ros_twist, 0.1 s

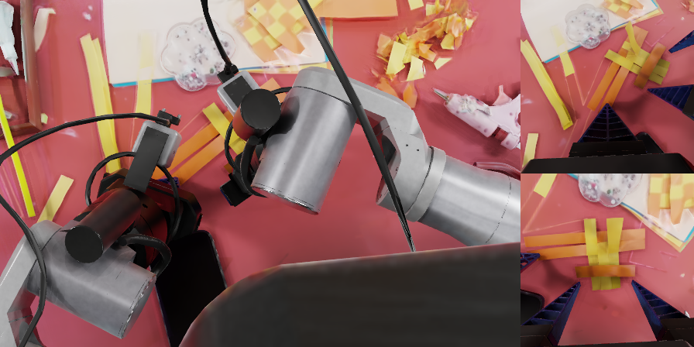R 345 -17 15, 23 13 -97, 50 -87 0, 98. L 331 114 13, 51 -26 -82, -45 -89 1, 0. Camera 136 21 880, 22 -2 -98, -10 -99 0

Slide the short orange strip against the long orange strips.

right_twist: {linear: {x: 0.005, y: 0.004, z: 0.001}, angular: {x: 0.00, y: 0.00, z: 0.00}}
right_gripper: {position: 0.098}
left_twist: {linear: {x: 0.008, y: -0.004, z: 0.001}, angular: {x: 0.00, y: 0.00, z: 0.00}}
left_gripper: {position: 0.000}
